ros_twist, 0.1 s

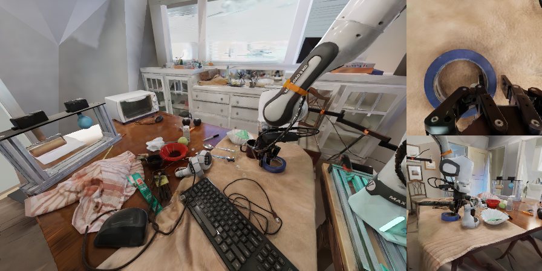R 377 -44 32, -15 19 -97, 79 61 0, 32. Camera 360 544 498, 46 -73 -51, -85 -52 -2

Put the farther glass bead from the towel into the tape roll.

twist: {linear: {x: 0.011, y: -0.015, z: 0.121}, angular: {x: -0.01, y: -0.02, z: -0.08}}
gripper: {position: 0.032}
